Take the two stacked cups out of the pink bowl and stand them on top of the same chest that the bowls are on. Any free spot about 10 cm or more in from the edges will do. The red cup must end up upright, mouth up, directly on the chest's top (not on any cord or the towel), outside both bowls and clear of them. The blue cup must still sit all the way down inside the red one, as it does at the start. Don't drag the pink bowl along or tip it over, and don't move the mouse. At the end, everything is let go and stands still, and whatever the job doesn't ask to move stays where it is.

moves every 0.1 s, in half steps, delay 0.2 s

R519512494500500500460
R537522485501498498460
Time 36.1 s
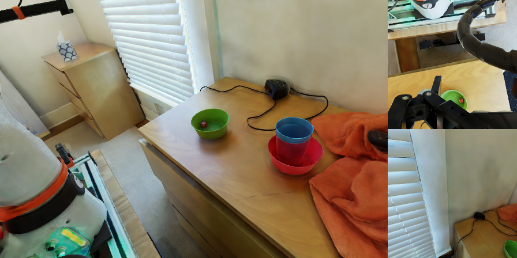C537 R457504374477594474452512587089e398438300

R561536477503498497464
R579546468503496497474
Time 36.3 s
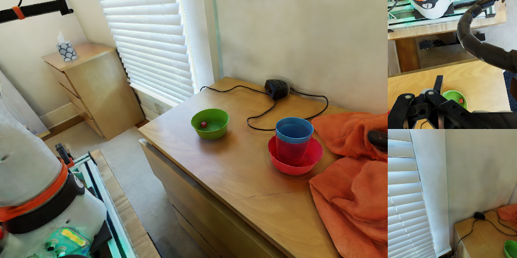C537 R459506374477594475452512587069e399438300

R579544468503496497484
R580546467501496496494
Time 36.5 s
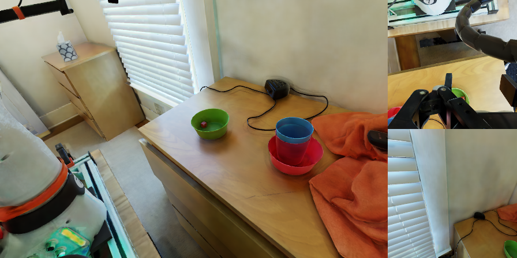C537 R463508373478594475452512587054e400437300

R582546467
R584548466501496496500
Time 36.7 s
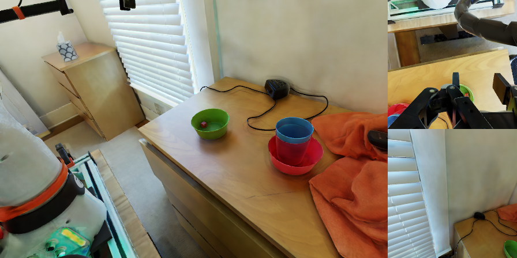C537 R470513370479595476452511587048e401437301

R587550465503496497500
R587552465503494497500
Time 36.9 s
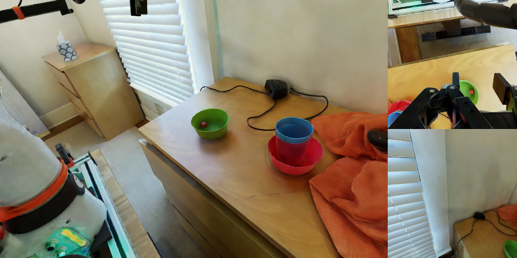C537 R474515369479595476452511587048e403437302

R587552463503494497500
R587552465501494496500
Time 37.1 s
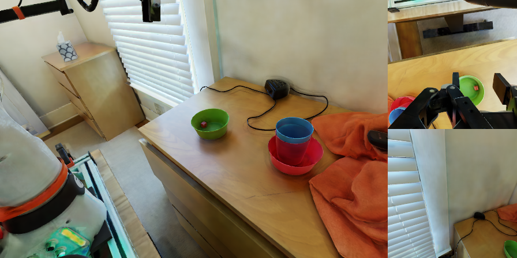C537 R480519366480595477452511587048e405436303

R587552465501494496500
R587552465501496496500
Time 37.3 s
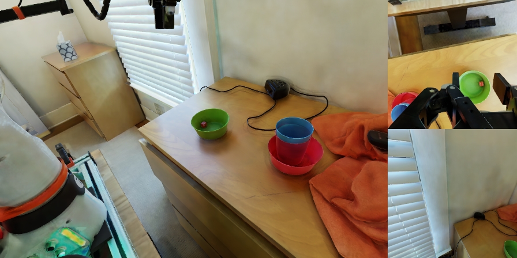C537 R486523364481596478451510587048e407436305

R585552464501496496500
R585554464501494496500
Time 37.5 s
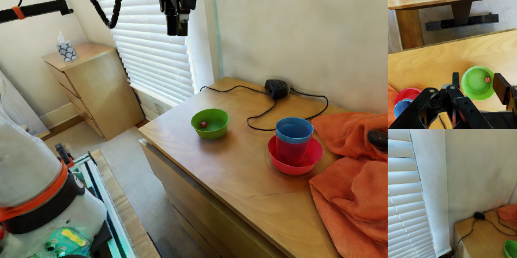C537 R492527362482596478451510586048e410435306

R585554464501494496500
R585554464501494496500
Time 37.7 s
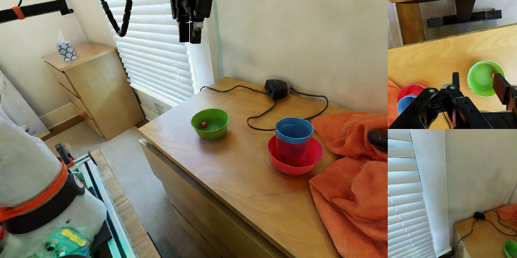C537 R499532359483596479450510586048e414435308

R585556464501494496500
R585556464501494496500
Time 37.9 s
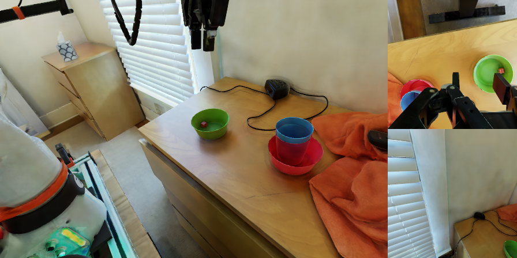C537 R504535358484597479450510586048e417435310

R562538473
R564538476
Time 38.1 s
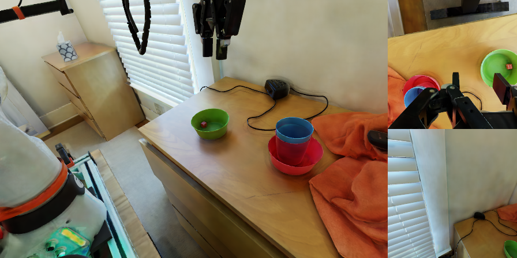C537 R509540355485597480449510586048e421435311

R570538476501494496500
R580546471501494496500
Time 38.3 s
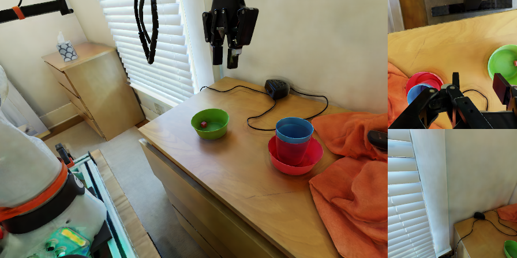C537 R513544354485597480449509586048e424435312

R586554467501494496500
R589560465501494496500
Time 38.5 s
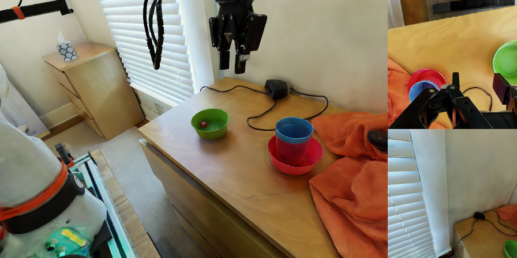C537 R517547352486597481449509585048e427436314

R585560469
R566544476
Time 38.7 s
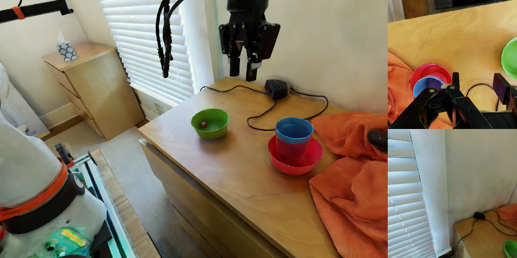C537 R522551350487598482448509585048e431436315

R558540480
R552536484501496498500
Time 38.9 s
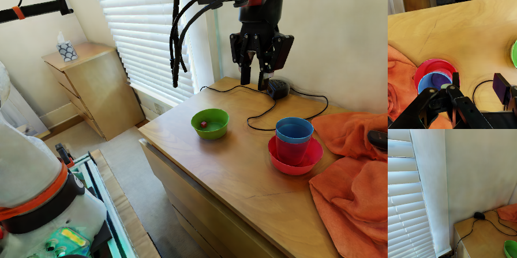C537 R527556348488598482448509585048e435437317

R548534483
R544530484
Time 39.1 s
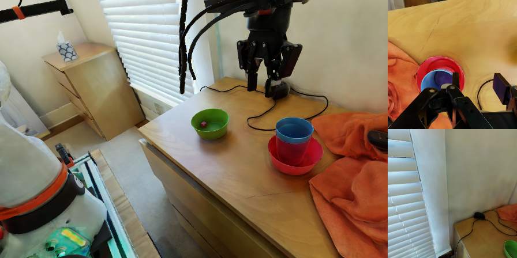C537 R530559347488598483448509585048e439438318

R539524486501496498500
R532522488
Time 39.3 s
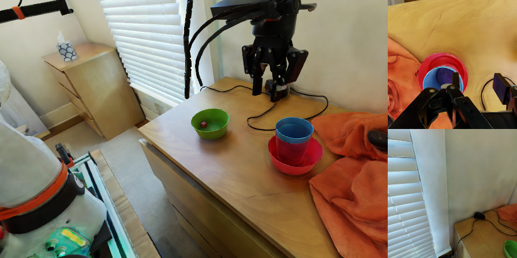C537 R532562346488598483448509585048e441439319

R527518490
R522516491
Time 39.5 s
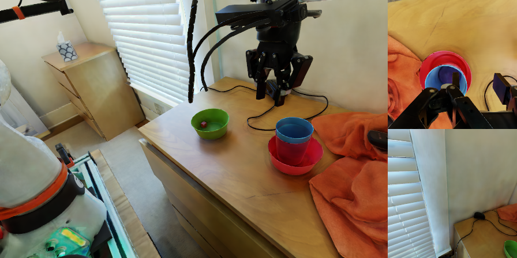C537 R534564346488598483448509585048e443440320

R522516491501496498500
R522516491
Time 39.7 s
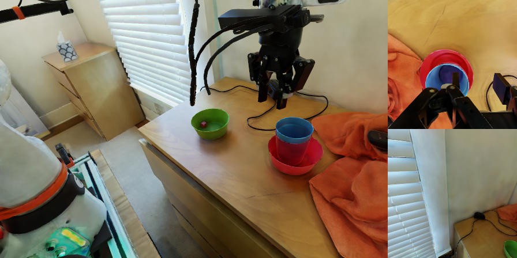C537 R534565346488598483448509585048e444440320

R520516490
R518510491
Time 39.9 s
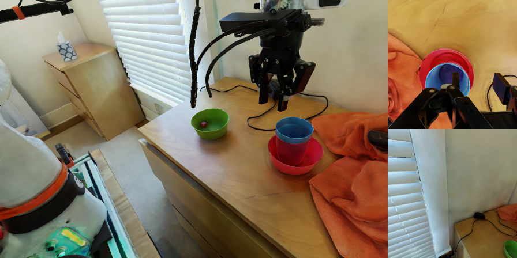C537 R535567346489598483447509585048e445441320

R516506491
R515500493
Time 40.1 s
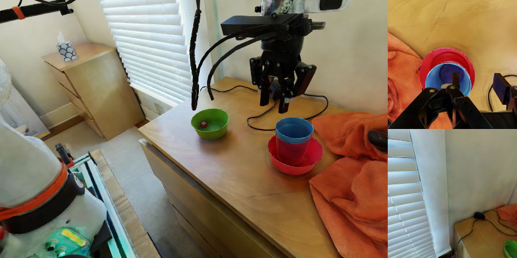C537 R535568346489598483447509585048e446441321

R515498493
R515498493
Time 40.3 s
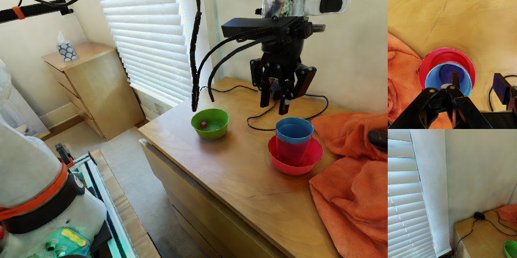C537 R535568346489598483447509585048e446441321

R515498493
R513498492
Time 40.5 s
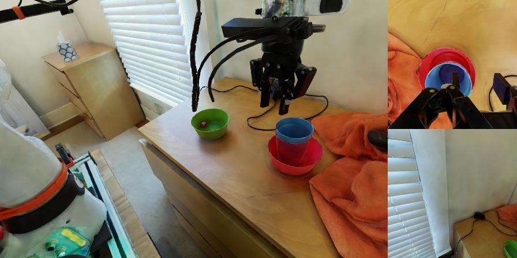C537 R535568346489598483447508584048e446441321

R508500494
R505500498
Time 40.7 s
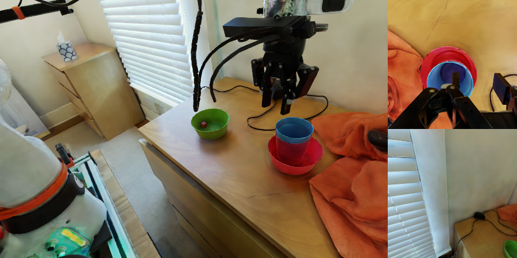C537 R536568345489598483447508584048e446441321

hold
hold
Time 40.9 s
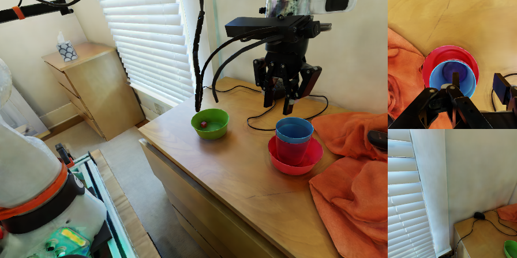C537 R537568345489598483446508584048e447441321

hold
hold
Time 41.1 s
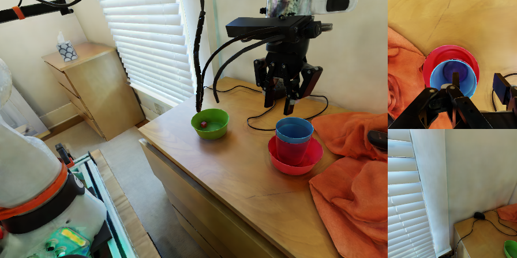C537 R537568344490598483446509584048e447442321

R507506509
R517514517
R521524518
R519534517
R512552513
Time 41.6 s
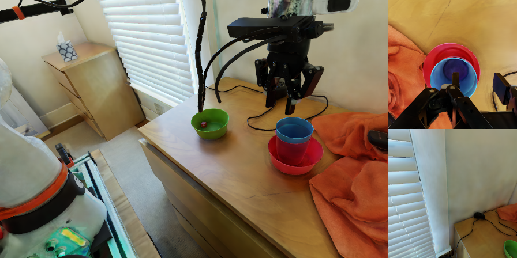C537 R539569345490598483446509584048e448442322

R506560508
R502552507
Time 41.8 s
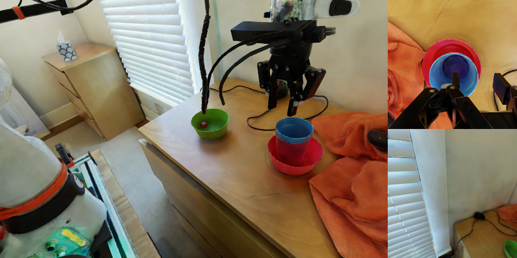C537 R540572346490598483445509583048e451443323

R500546506
R498538506
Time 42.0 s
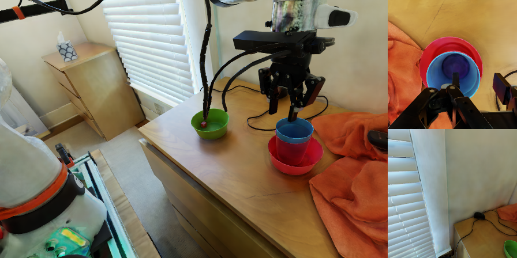C537 R540578346490598483445509583048e454445324

R498532506
R498528506
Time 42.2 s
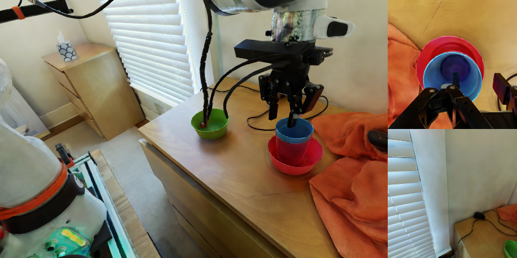C537 R541580346490598483445509583048e455446325

R496524505
R496522505
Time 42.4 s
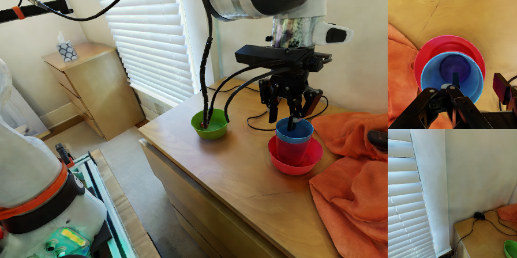C537 R541582346490598483445509583048e456447325

R496516505
R496516505
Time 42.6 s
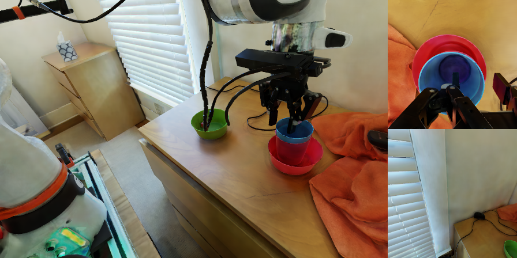C537 R541584346490598483445509583048e457447326

R496516505
R496514505
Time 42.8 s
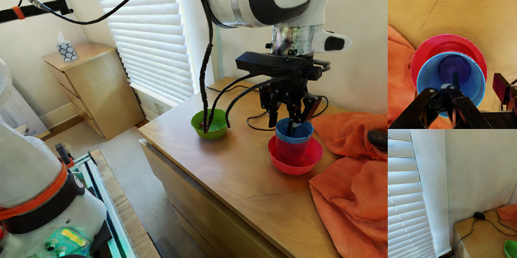C537 R541585346490598483445509583048e458448326

R494510504501504498460
R494506504501504498460
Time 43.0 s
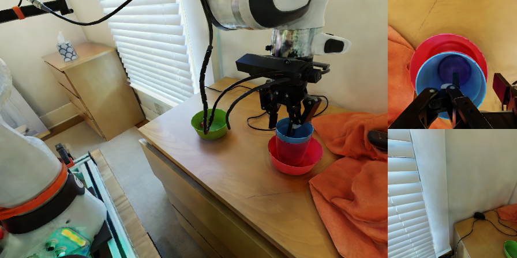C537 R541586347490598483445509583048e459448326

R494502504501504498460
R493500502500504500466
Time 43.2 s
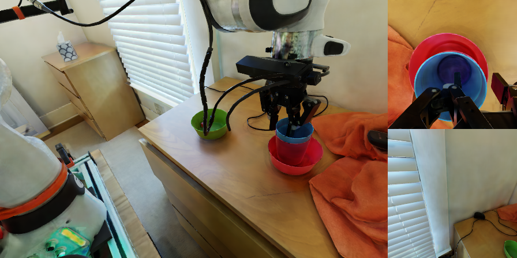C537 R541587347490598483444509583034e459449326

R493500502500504500476
R493500502500504500486
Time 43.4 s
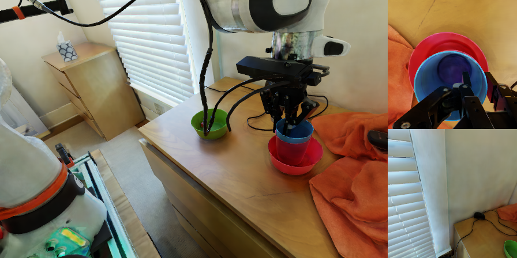C537 R541587347490598483444509583014e459449326

R493500502500504500494
R493500502500504500494
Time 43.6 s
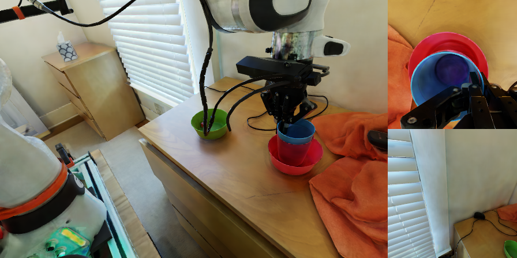C537 R541587347490598483445509583006e459449326

R493500502500502500494
R494500500
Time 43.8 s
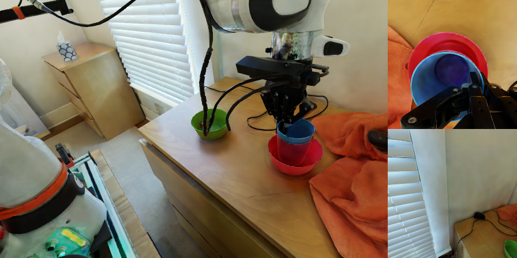C537 R541587347490598483446509583006e459449326

R494500500
R494500500
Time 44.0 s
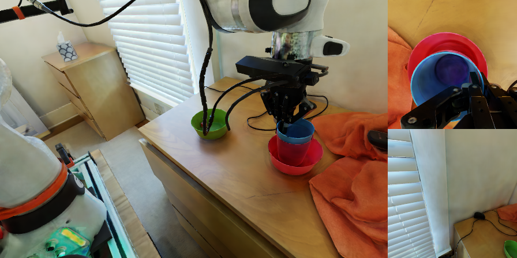C537 R541587347490598483446509584006e459449326

R494500500
R494500500
R494500498
hold
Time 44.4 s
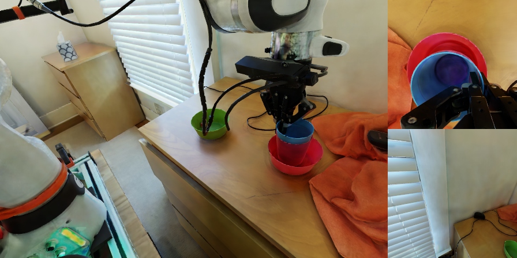C537 R541587347490598483446509584006e459448326

hold
hold
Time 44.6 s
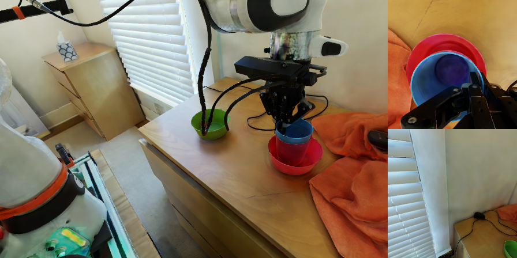C537 R540587347490598483446509584006e459448326

hold
hold
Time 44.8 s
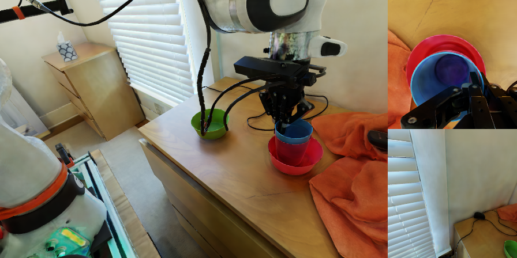C537 R540587347490598483446509584006e458448326

R503482499
R503464499
R503430499
R503398499
R503386499
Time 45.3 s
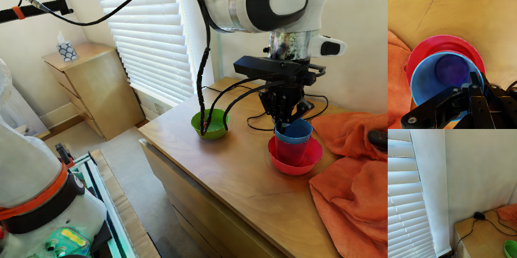C537 R540584347490598483446509584006e456447325

R504386501
R504418501
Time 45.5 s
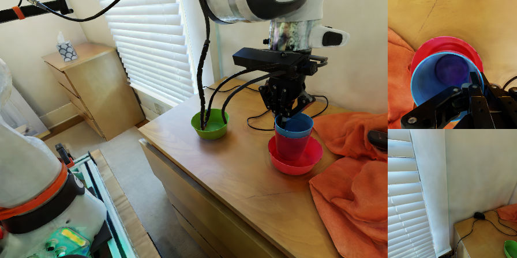C537 R540578347490598483447509584006e454445324

R506450502
R506474502
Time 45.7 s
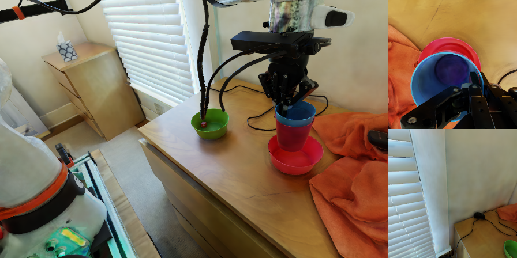C537 R539571347491598483447509584006e450443322

R508488503
R508490503
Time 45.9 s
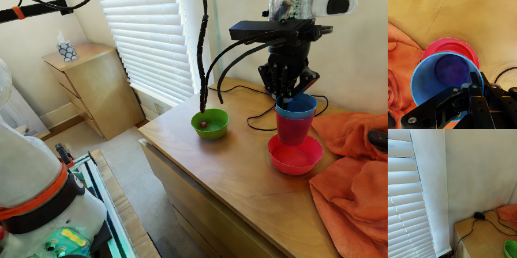C537 R539570347491598484447509584006e449442322

R508490503
R509490503
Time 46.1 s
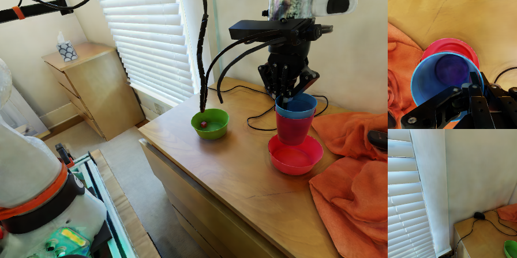C537 R539570347491598483447509584006e449442322

R509490503
R508494501
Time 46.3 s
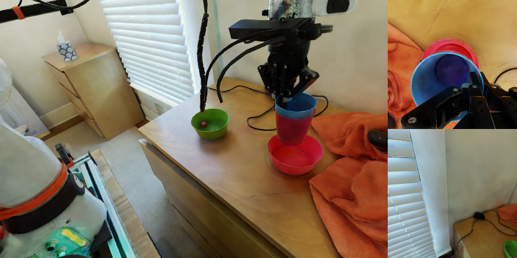C537 R539569347490598483447509584006e449442322

R506500502
R504504501
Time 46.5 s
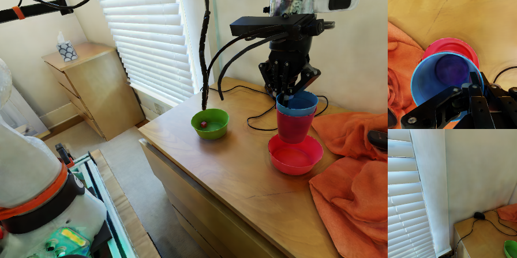C537 R540568347490598483446509584006e449442322

R502506501
R502504501
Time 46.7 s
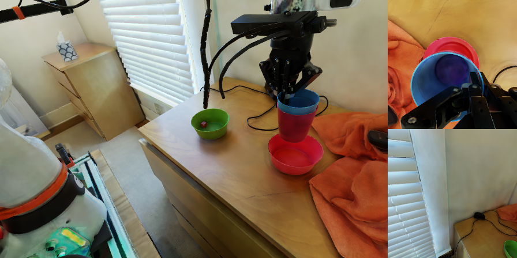C537 R540568347490598483446509584006e449442322

hold
hold
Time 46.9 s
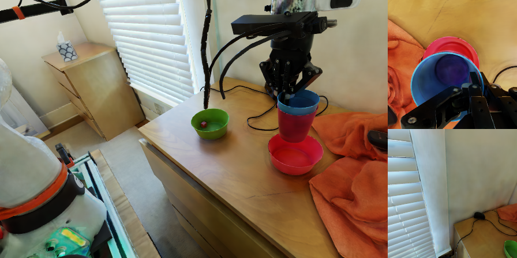C537 R540568347490598483446509584006e449443322

hold
hold
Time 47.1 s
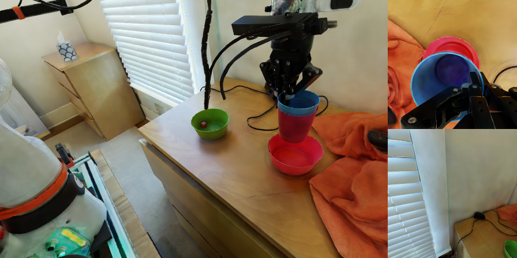C537 R540568347490598483446509584006e449443322

hold
R478500507
R457500514
R428502523
R405500528
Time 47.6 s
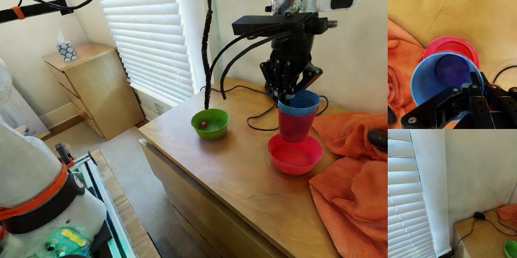C537 R540569348490598483445509583006e449443322

R406496526
R401498527502506494494
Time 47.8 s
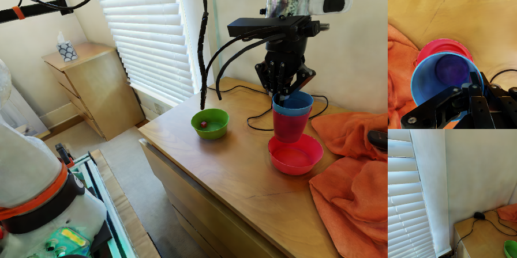C537 R535570350488598482444508582006e448442322

R400502526502506494494
R400508526503506492494
